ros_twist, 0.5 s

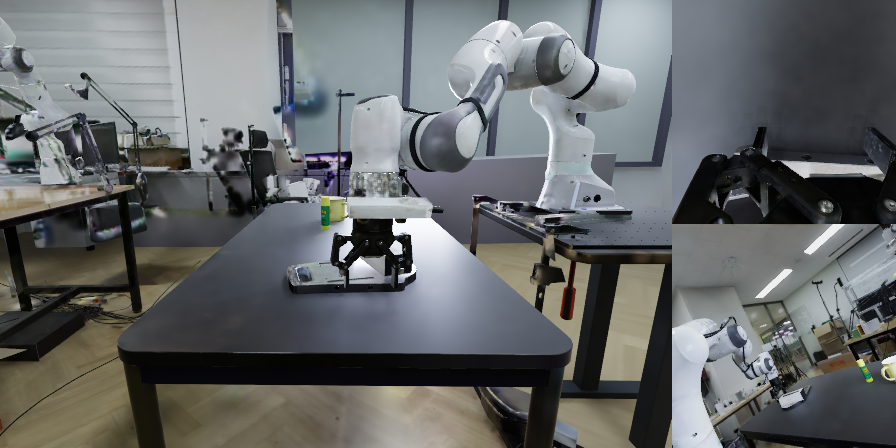R 622 465 22, 2 7 -100, 99 14 3, 84. Camera 670 1098 289, 3 -97 -22, -100 -3 -1

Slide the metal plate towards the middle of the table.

twist: {linear: {x: 0.023, y: -0.002, z: -0.021}, angular: {x: -0.02, y: -0.02, z: -0.07}}
gripper: {position: 0.085}
